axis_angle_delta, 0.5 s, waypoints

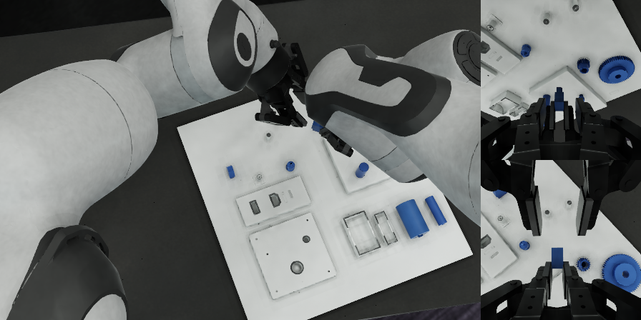R 485 -180 106, 18 32 -93, 87 -50 0, 11. L 515 -133 134, -27 -47 -84, 87 -50 0, 32. Camera 157 26 1007, 31 -6 -95, -18 -98 0

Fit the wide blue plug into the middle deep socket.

right position: 0.1 0.0 0.0; rotation: 0.25 -0.71 -0.66 0.2; gripper: 0.0
left position: -0.6 -0.6 -1.0; rotation: -0.27 -0.67 -0.69 0.3; gripper: 3.2
